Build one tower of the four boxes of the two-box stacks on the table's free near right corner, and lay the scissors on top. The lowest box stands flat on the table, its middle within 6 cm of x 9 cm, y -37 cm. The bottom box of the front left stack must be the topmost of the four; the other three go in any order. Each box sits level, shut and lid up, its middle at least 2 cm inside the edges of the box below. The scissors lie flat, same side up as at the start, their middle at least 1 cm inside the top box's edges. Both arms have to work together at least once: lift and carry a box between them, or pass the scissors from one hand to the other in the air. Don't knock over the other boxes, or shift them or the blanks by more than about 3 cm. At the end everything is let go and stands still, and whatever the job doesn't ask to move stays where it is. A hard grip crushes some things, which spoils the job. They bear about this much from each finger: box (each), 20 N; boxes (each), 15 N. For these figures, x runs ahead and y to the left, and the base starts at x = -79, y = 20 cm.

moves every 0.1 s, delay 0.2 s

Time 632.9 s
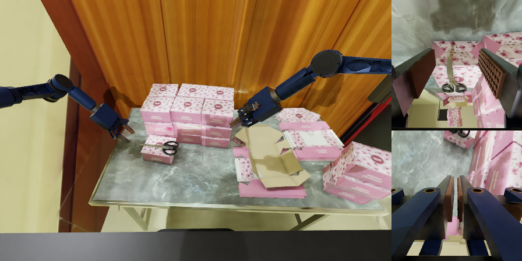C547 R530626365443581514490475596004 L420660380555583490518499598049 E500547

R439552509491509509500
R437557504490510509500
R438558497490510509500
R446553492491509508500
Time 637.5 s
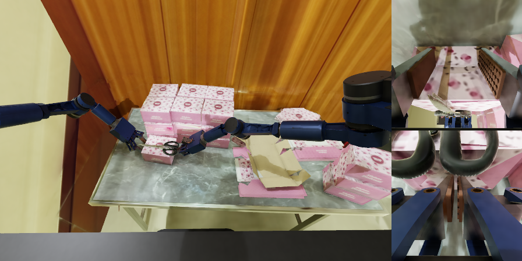C547 R472678372430570514519500598004 L435679377555583490518499598049 E500547

R498499500 L502500499
R498500500 L502500500
hold
hold
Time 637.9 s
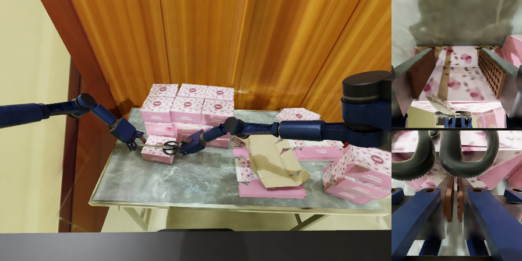C547 R472678372430570514519499598004 L435679377555583490518500598049 E500547

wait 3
R500493496 L501493494
R499486491 L502486490
R510479491500499500500 L511479489499499500500
R521474492500498500500 L520474489
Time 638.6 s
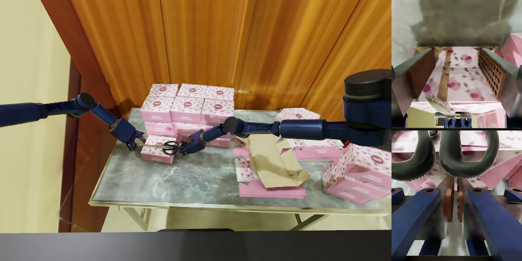C547 R473674369430570514519500598004 L436675375554583490517500598049 E500547

R526473495501497500500 L525474491500498500500
R529475497 L528475493
R530476498500498500500 L529475493500498500500
R530476498500497500500 L529476494500497500500
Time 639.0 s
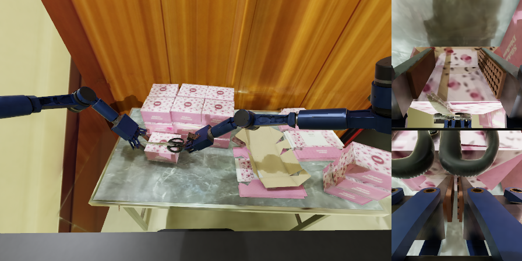C547 R484663367429570511516499599004 L447664371554583491514501599050 E500547

R530476499 L529476493
R529477498500498500500 L530476493500498499500
R530477498500497500500 L530476494500497499500
R530477498 L529476493500498500500
